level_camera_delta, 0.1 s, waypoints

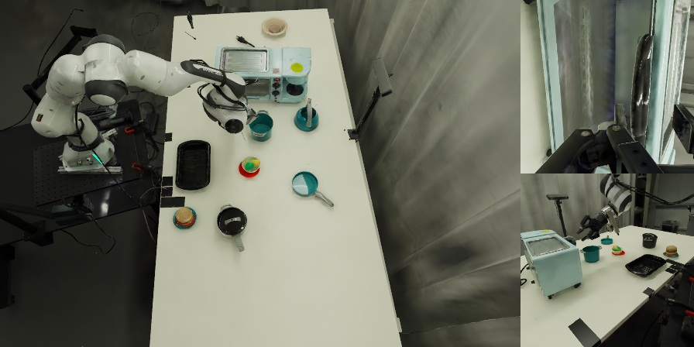R -95 1194 1030, 2 44 90, 1 -90 44, 44. Camera 1403, -1 89 45, 100 1 0

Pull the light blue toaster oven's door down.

R503515528502501500501
